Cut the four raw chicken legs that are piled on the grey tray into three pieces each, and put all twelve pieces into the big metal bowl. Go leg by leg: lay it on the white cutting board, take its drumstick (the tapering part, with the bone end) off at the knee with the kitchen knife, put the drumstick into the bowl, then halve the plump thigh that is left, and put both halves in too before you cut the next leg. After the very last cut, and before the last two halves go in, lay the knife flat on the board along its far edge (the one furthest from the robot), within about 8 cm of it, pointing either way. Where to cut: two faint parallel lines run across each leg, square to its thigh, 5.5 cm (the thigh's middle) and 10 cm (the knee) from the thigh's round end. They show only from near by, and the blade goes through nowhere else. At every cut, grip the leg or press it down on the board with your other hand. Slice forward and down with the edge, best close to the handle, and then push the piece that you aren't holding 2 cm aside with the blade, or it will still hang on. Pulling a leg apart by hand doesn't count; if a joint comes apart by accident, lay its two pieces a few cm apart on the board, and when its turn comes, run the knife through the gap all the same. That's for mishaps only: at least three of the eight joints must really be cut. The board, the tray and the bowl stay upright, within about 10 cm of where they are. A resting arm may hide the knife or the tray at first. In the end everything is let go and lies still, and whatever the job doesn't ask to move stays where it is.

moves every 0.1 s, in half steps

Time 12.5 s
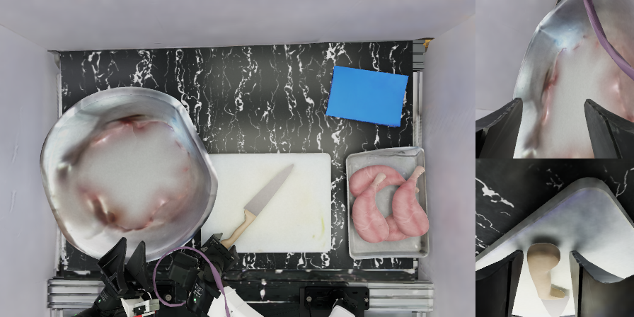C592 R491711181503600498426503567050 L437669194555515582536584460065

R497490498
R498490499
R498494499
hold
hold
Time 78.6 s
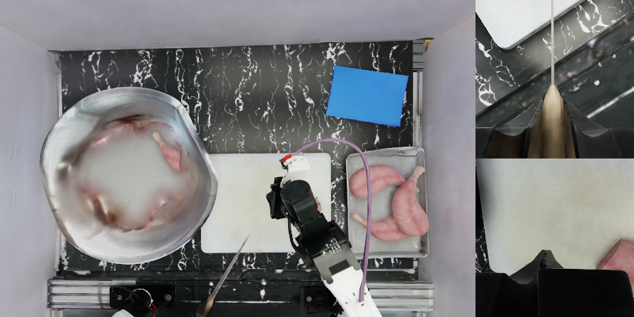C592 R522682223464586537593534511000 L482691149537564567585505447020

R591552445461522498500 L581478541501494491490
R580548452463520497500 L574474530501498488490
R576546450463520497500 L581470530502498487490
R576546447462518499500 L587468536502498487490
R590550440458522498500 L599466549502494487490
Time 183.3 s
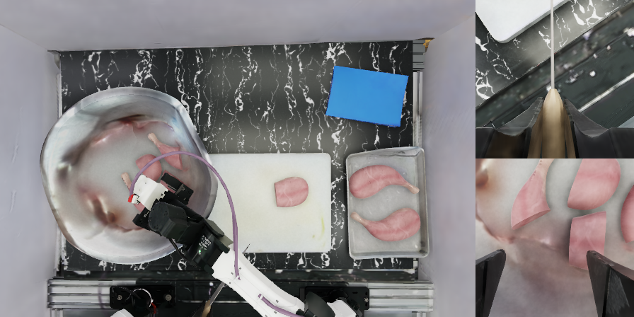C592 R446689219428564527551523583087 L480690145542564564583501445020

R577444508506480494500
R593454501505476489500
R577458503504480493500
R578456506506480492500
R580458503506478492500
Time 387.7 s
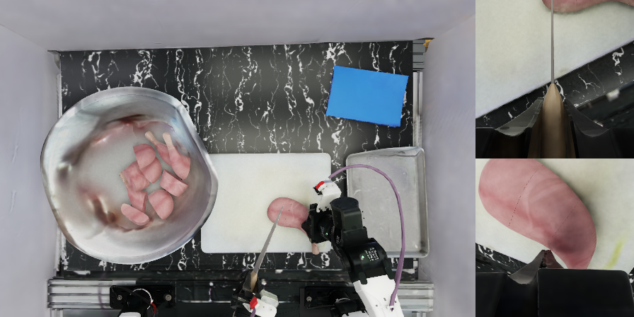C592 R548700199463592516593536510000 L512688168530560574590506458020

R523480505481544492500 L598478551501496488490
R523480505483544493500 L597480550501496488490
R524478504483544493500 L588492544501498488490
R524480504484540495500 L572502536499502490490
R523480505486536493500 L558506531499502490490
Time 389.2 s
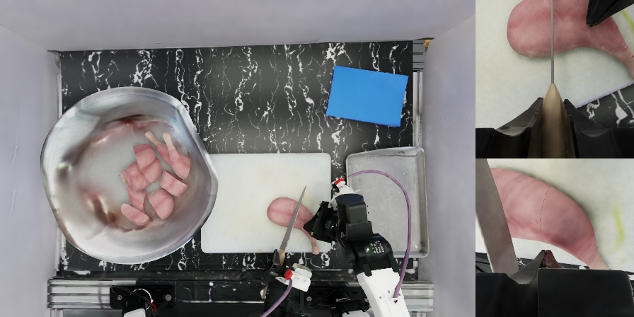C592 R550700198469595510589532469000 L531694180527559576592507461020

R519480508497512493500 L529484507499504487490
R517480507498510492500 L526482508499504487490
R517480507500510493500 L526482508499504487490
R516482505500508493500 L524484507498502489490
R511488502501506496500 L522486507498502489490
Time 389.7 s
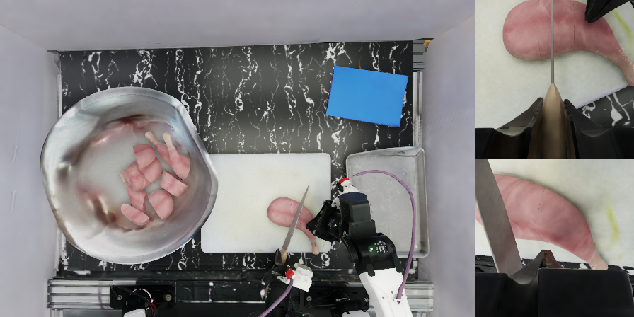C592 R552698200472595510589530465000 L533694181529559575592505461020

R506492499 L517486504498502492490
R501494498 L511492502
R500494500 L504498498
R499494502
R498494503
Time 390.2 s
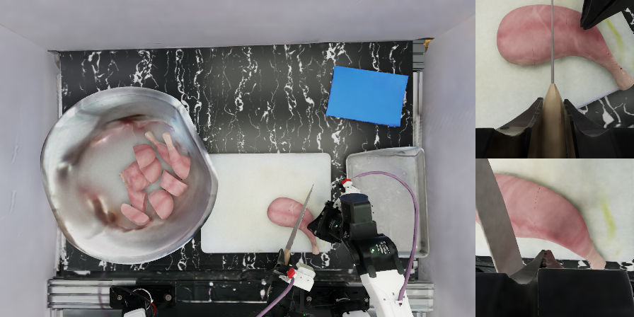C592 R553698199473596510589529463000 L534693181532558575591502460020

hold
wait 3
R504512501 L513504499504498498490
R508522498500502500500 L523508498507498497490
R509526497 L527510499509496497490
R507534493 L522518500510496499490
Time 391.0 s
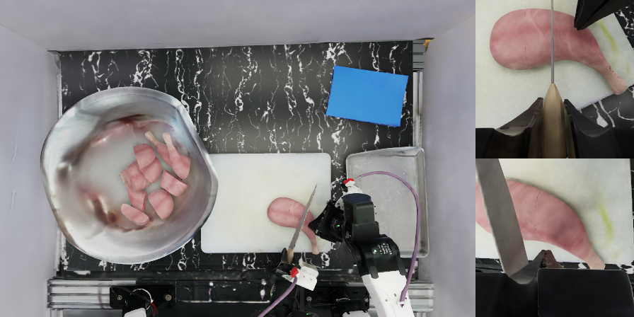C592 R554698200473596512588529463000 L537694181533557575592500460020

R505538489 L513520499510496499490
R504538491 L510516499510496499490
R503532492 L507510500508496498490
R502534494 L502508501507496500490
R501536491 L497506501506496502490
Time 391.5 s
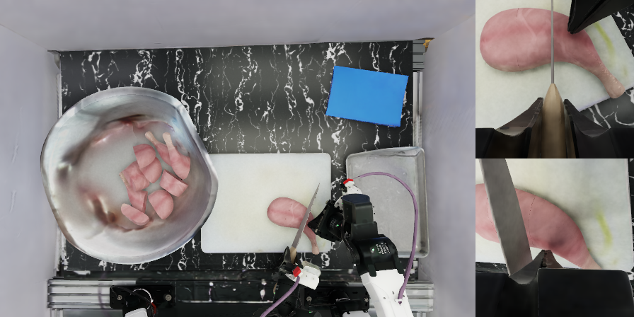C592 R554701200473595513588530463000 L539696181533556576592500460020

R502542489 L496504499506496502490
R502540489 L496504499506496502490
R502534489494498501500 L496504499506496502490
R502530489 L496506499506496502490
R502528487493498500500 L496508499
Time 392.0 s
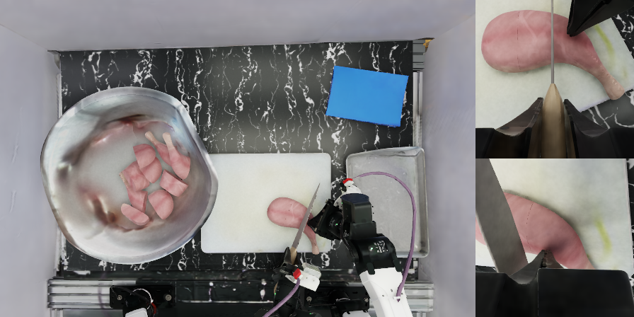C592 R554702201473595514588530463000 L540695181532554578592501461020

R500528486493498500500 L496506499
R500526486493498500500 L494506501
R500524486493498500500 L494504501
R499520487493498500500 L496504499
R499520487494498498500 L496506499
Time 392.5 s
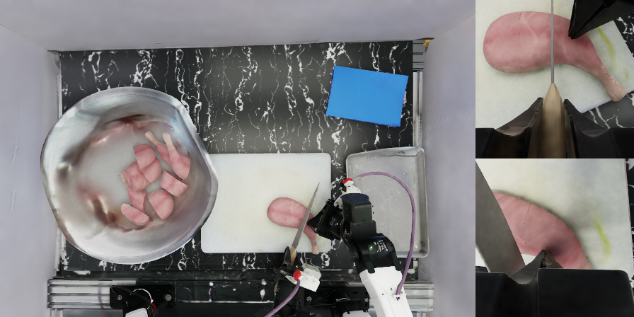C592 R554703200473595514587531462000 L539696181532553579592502462020

R499520487494498498500 L496506499
R499520487494498498500 L496506499
R499520487494498498500 L496504499
R500520486494498498500
R499518487494498498500
R499518487494498498500
R499518487494498498500
R499518487494498498500
R499518487494498498500 L499506497
R499520487494498498500 L499514497499502502490
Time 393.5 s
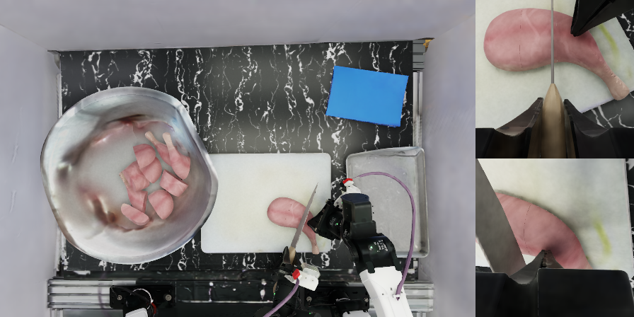C592 R554703200472595514587531462000 L539697181531554579592502462020

R499518487494498498500 L500522500
R499518487494498498500 L503524502
R499520487494498498500 L507526507
R499520487494498498500 L509530511
R499518487494498498500 L508534513
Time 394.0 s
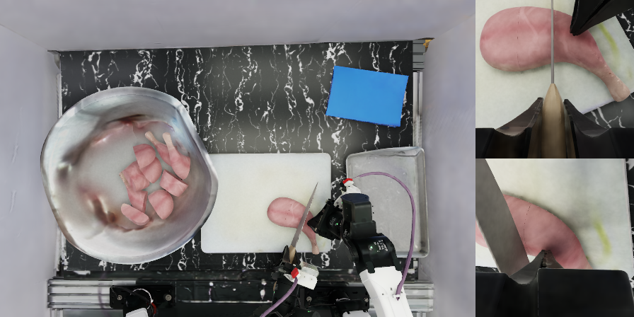C592 R554703200472595514587531462000 L539698182532552579593501462020

R499518487494498498500 L506540516498504503490
R499518487494498498500 L502534516497504505490
R499518487494498498500 L501528517497504505490
R499520487494498498500 L500528519497504505490
R499520487494498498500 L501532520497504505490
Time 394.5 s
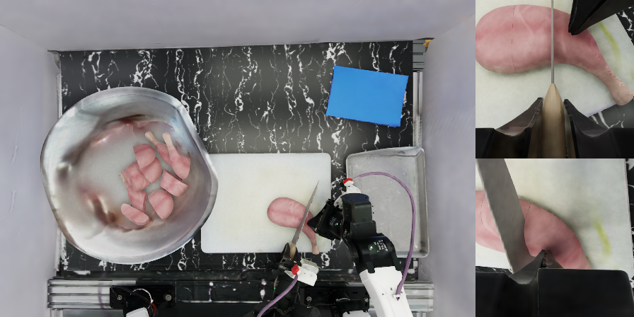C592 R554703200472595514587531462000 L540701182533552579592500462020

R499518487494498498500 L500536522497504505490
R500520486494498498500 L501538524496502507490
R499518487494498498500 L501540524494502506490
R499520487494498498500 L502540523494502506490
R499518487494498498500 L500538522494502506490
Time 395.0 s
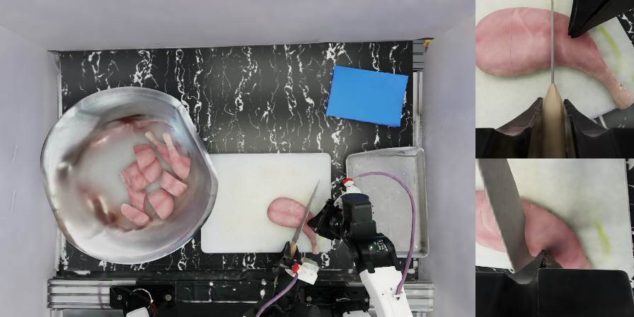C592 R554703200472595514587531462000 L541702183533551579592501461020

R499518487494498498500 L500538519494502506490
R499520487494498498500 L498536518494502506490
R499518487494498498500 L498536518494502506490
R500518486494498498500 L498536518494502506490
R499518487494498498500 L497534515492502504490
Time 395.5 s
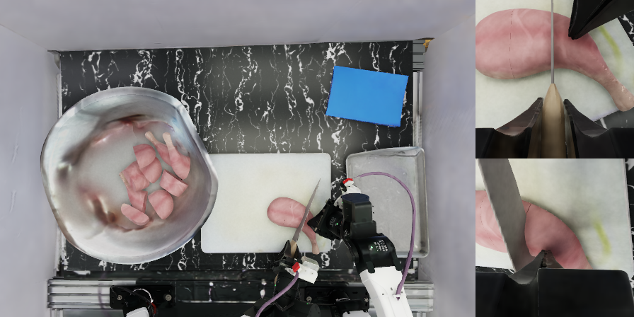C592 R554703200472595514587531462000 L541702184533551580592501461020

R499520487494498498500 L497532515492502504490
R499518487494496498500 L497532512492502504490
R499518487494496498500 L497530512492502504490
R499518487494496498500 L496530509494502506490
R499520487494498498500 L493520503496502507490
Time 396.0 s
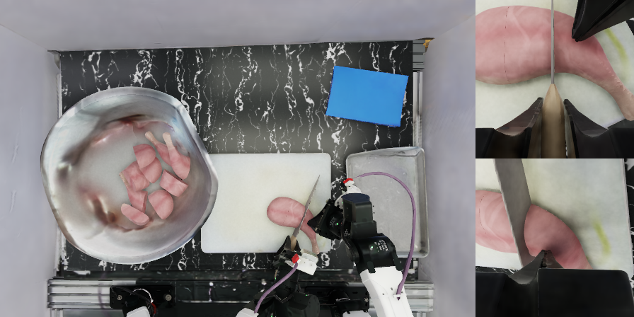C592 R554703200472595514587531462000 L542706187534553578592499461020

R499520487494498498500 L491506496498502506490
R499520487494496498500 L490506493499502509490
R497520486494496498500 L490506493499502509490
R497520486494496498500 L490506493500502507490
R499520487494496498500 L490506493500502507490
R499518487494498498500 L490506493500502507490
R499520487494498498500 L492506494500502507490
R499518487494496498500 L492506494500502507490
R499520487494496498500 L492504494498500506490
R499518487494496498500 L493504496
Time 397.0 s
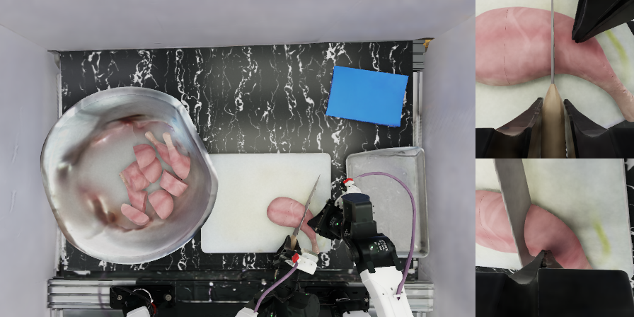C592 R554703200472595514587531462000 L542706187534553578592499461020

R497520486494496498500 L491494496
R499520487494496498500 L488484497497502505490
R499520487494496498500 L480482501497502505490
R499520487494498498500 L474482502497502505490
R499520487494496498500 L473482508
R500520486495498497500 L476482511
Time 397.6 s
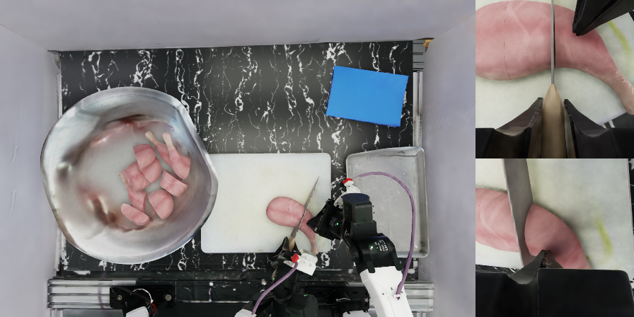C592 R554703200471595514587532462000 L540706185534555576591501458020

R502518487495498497500 L475480517
R502518487493498496500 L475480519
R503518488493498496500 L470480523504494498490
R503518488494498494500 L475480524504494498490
R505520489494498494500 L479480524504492498490
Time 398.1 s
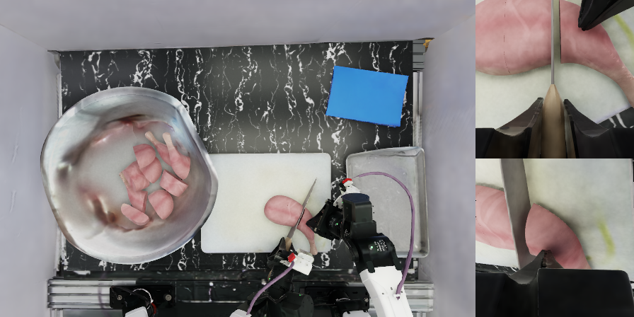C592 R553703200470594514587533462000 L538706185535557574590501457020

R505518489494498494500 L485480523505492496490
R508518488494498494500 L485480523505492496490
R508518488494498494500 L485480523505492496490
R508518488494498494500 L485480523505492496490
R508518488494498494500 L486480522505490496490
R507518490494498494500 L488480521507490497490
